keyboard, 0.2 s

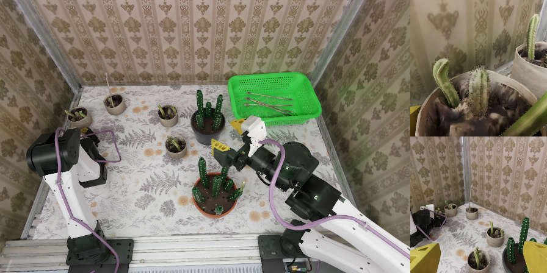R 58 483 315, -72 4 69, 69 0 72, 69. L -519 792 480, -77 14 63, 63 -2 78, 92. Camera 840, 1 84 54, 100 -2 0

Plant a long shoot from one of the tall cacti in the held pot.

L> d8 r2 s5 k1 e1
